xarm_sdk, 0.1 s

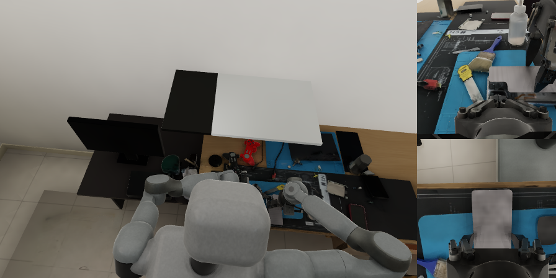R 347 -344 47, 10 0 -99, 0 100 0, 69. L 411 -313 20, 2 -82 -57, -100 -2 0, 0. Camera -105 -4 1311, 55 3 -83, 10 -100 3
right.set_servo_cartesian([346.7, -344.1, 47.5, -179.8, 6.0, 179.9])
right.set_gripper_position(652)
left.set_servo_cartesian([410.7, -312.7, 20.3, -179.9, -55.0, -88.8])
left.set_gripper_position(0)

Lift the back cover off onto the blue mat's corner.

right.set_servo_cartesian([348.8, -343.5, 51.5, -180.0, 6.3, 179.8])
right.set_gripper_position(573)
left.set_servo_cartesian([410.9, -304.0, 5.9, -180.4, -53.4, -87.9])
